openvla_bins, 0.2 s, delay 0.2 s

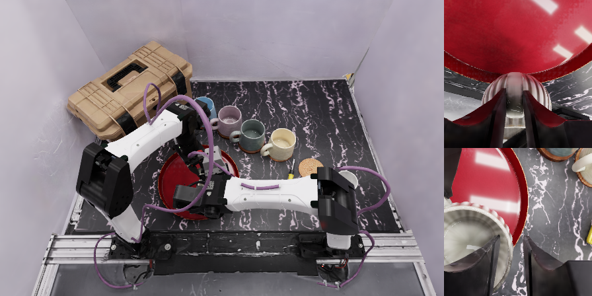R 8 105 770, 10 -38 92, 95 -23 -20, 27. L -74 76 808, 7 57 82, 81 -52 29, 16. Camera 852, -3 -51 -86

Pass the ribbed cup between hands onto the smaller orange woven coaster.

127 127 128 129 127 129 0 128 129 128 127 126 127 0
